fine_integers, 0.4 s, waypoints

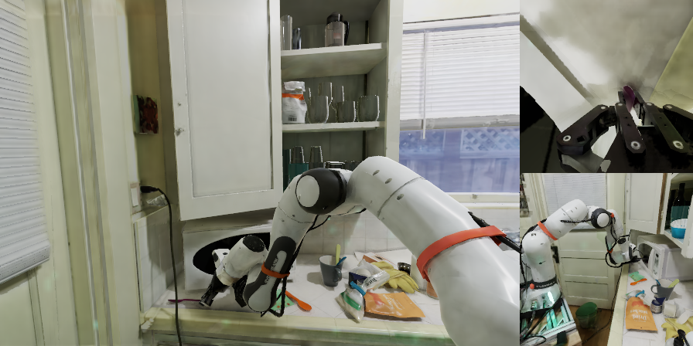R 756 193 18, 59 32 -74, -70 66 -28, 18. Camera -74 448 563, 85 -52 -9, -53 -85 -2
75606,19333,1841,-10705,21587,332,1775

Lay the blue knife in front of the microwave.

75883,19303,2028,-10602,21475,441,3115
